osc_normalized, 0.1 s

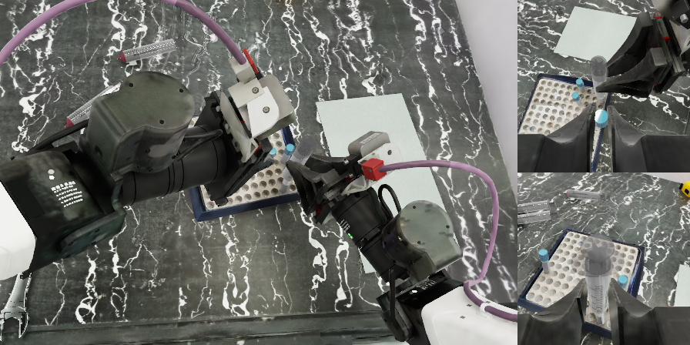R 299 -123 139, 81 58 -6, 58 -81 -1, 21. L 264 -59 226, 45 -84 -32, -88 -47 -2, 14. Camera 23 15 703, 41 -13 -90, 1 -99 14

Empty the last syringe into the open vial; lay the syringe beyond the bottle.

[-0.014, -0.009, 0.095, 0.035, -0.063, -0.003, 1.00, -0.025, 0.002, 0.039, -0.008, -0.006, 0.005, 1.00]
